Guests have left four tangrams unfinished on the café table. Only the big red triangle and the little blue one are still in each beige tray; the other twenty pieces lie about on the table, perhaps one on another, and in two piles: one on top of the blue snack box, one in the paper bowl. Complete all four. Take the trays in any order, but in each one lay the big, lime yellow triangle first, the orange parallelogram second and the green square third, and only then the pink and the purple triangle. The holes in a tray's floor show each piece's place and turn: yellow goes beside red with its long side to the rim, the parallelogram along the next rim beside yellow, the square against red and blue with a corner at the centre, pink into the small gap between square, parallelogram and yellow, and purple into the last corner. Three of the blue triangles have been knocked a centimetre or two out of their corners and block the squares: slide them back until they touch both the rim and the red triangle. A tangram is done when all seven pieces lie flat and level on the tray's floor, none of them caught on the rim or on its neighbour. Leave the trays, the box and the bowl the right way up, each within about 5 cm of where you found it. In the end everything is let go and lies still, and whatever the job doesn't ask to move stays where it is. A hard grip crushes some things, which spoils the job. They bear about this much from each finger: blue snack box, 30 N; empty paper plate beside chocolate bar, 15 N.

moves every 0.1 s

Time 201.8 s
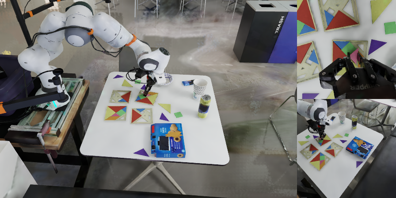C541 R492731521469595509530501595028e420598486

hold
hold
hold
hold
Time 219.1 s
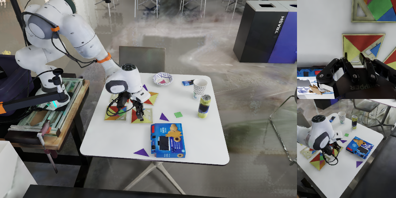C541 R488730468516599500507499600040e399584471

R504482516506541504460
R504487521506549505465
R505494523506553505473
R506498522505555506482
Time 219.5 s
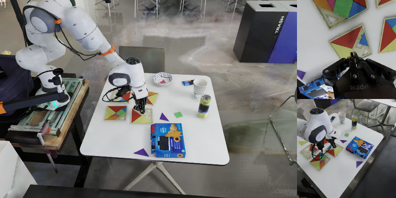C541 R489726474511599500553494585004e399581478

R507500519505556506491
R508501517504557506500
R508503516503558506500
R507505516502558506500
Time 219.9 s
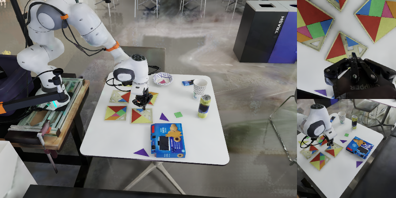C541 R490726481505600500591496542000e403581484

R507515514501550505500
R507524512500543505500
R506528506500528503500e525517512
R506530502500517502500
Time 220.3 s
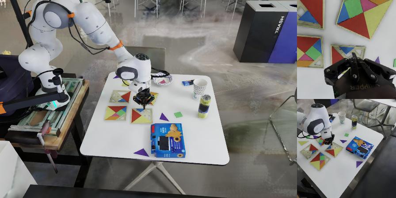C541 R491729485500600500600500503000e406582488

R506524498500508501500
R507518497500503500500
R508512497
R508509497
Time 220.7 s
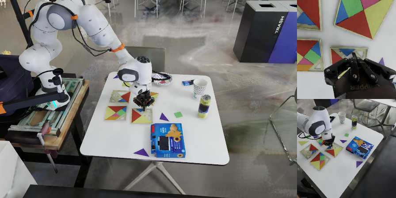C541 R491732485499600500600501500000e409584489

R508509498
R507509498
R506509499
R505507500
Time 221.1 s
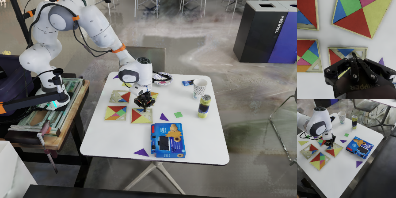C541 R492734484499600499600501499000e410585489

R503504500
hold
hold
hold
hold
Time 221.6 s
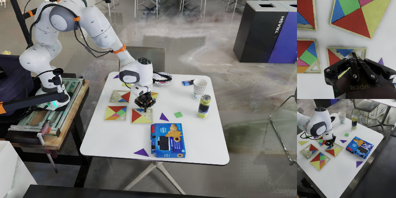C541 R493734484500600499600500499000e411586489

R499501500500500500529
R499501500500500500529
R499501500500500500527
R497501500500500501518
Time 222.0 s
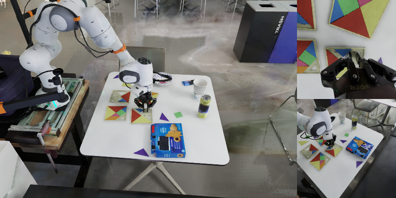C541 R493734484501600499600499499024e411586489

R497501501500500501510
R497501501
R497501501
R497501501
R497501501
R497501501
R497501501
R497501501
R497501501
R497501501
R497501500
R497501500
R497500500
R497500500
R497500500
R497500500
R497500500
R497500500
R497500500
R497500500
R497500500
R497500500
R498500500
R498499500
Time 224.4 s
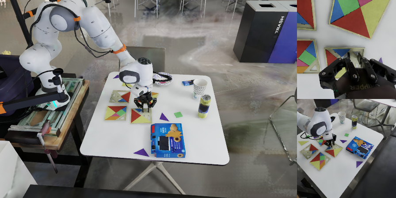C541 R493734484500600499600500499029e411586489

R498499500500500501471
R498499500500500501471
R498499500500500500473
R499500500500500500483
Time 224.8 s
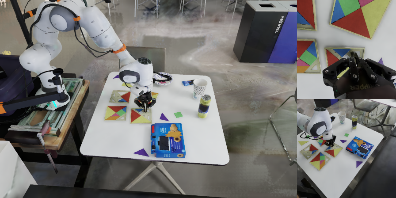C541 R493734484500600499600500499004e411586489

R499500500500500500492
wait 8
R498499500
R496500500500499500500
R495501501
R494501501
R494502501
R494502501500498500500
R494502501500497500500
R494502501
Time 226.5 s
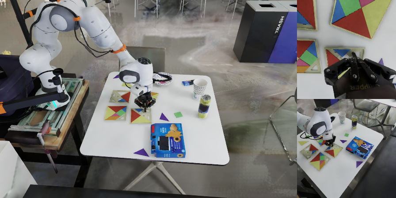C541 R492734484499600499600501500000e411586490

R495502501
R495502501
R495502501
R495502501
R495502501
R495502501
R495502501
R495502501
R495502501
R495502501
R495502501
R495502501
R495502501
R495502501
R495501501
R495499501
R494500501500500499500
R493500501500501499500
R494501501
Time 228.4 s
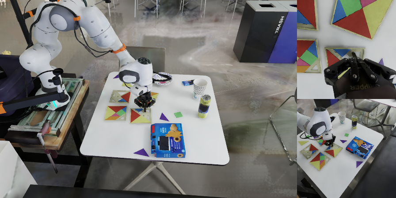C541 R492734485499600499600501500000e410586490

R494502500
R495502500500500500500
R495502500
R495502500
R495502500
R495502500
R495502500
R495502500
R495502500
R495502500
R495502500
R495502500
R495502500
R495502500
R495502500
R495502500
R495502500
R495502500
R495501500
R496500500
R494500500
R493501501
R493502501
R493502501
R494502501
R494502501500499500500
R494502500
R494502500
R494502500
R494502500
R494502500
R495502500
R495502500
R495502500
R495502500
R495502500
R495502500
R495502500
R495502500
R495502500
R495502500
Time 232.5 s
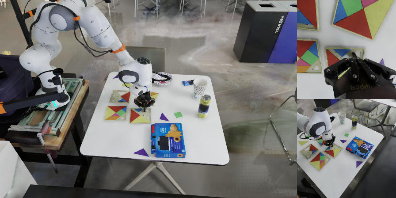C541 R491734485499600499600501500000e410585490

R495502500500499500527
R495502500500499500527
R495503500500499500525
R497503500500499499516
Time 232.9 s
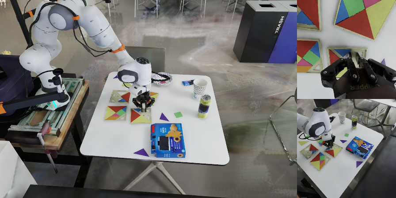C541 R490734485499600499600501500023e410585490

R500503500500499499507
R502503500
R502502500
R502502500
R502502500
R502502500
R502502500
R502502500
R502503500500499499505
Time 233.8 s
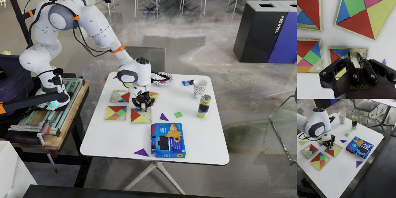C541 R490734485499600499600501500027e409585490

R501503500500499499505
R501503500500499499509
R502503500500499499505
R502503500
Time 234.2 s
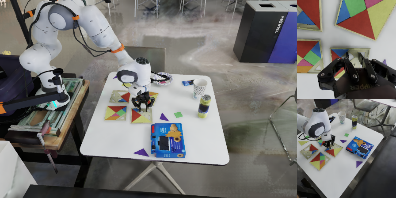C541 R489734485499600499600501500037e409585490

R503502499
R503502499
R503502499
R503502500
R503502500
R503502499
R503502500
R503502500500499499506
R503502499500499499506
R502502500
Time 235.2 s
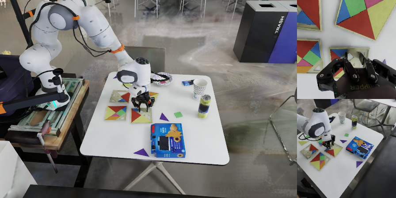C541 R490734485499600499600501501043e409585490

R502502499
R502502500
R502501500
R502501500
R502501500
R502501500
R502501500
R502501500
R502501500
R502501500
R502501500
R502501500
R502501500
R502501500
R502501500
R502501500
R502501500
R502501500
R502501500
R502501500
R502499500
R502497500
R502489500
R502482500
R506467494500495500510
R510451488500491500510
R520442472500479500508
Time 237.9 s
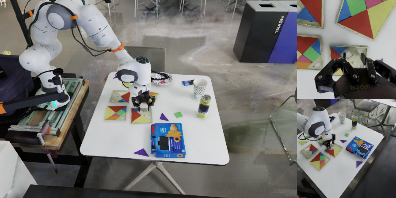C541 R491731483500600500600500508053e408584489

R529439459500469500500
R537451448500461500500
R543465443501456501500
R546478442501454501500
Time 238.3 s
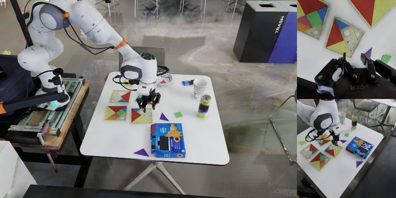C541 R499719468501600499589500546053e405583483

R551488442501452501500
R554493442500451501500
R555495441500451501500
R556494440500451501500
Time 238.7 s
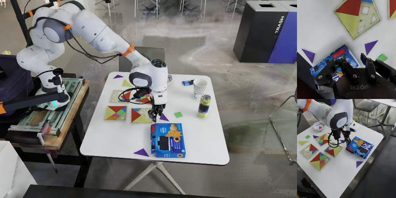C541 R511719451500600499555501584053e410593473

R557492438501451501500
R553490443501456501500
R549490448501461500500
R540490461500472500500
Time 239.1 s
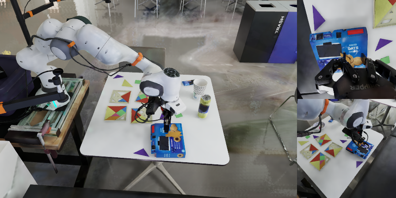C541 R522719435500600500513500599053e416606465

R532489472500480500500
R523488484500488500500
R517486491500492500500
R512484494499496500500
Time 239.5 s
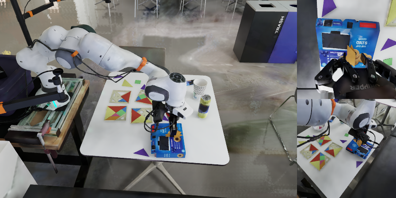C541 R527721430500600501499499600053e419614463

R509483496
R507482496
R506482497
R505484497
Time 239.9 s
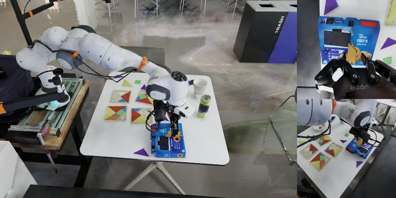C541 R529718429500600500498500600053e420615463

R503490498
R501495499
hold
hold
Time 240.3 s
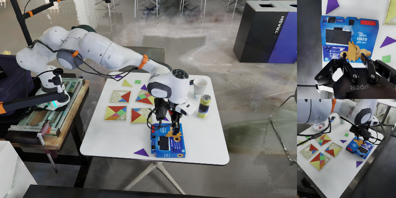C541 R529716429500600500498500600053e420615464

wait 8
R499504500
R499508500
R499510501
R499512501
R500512501
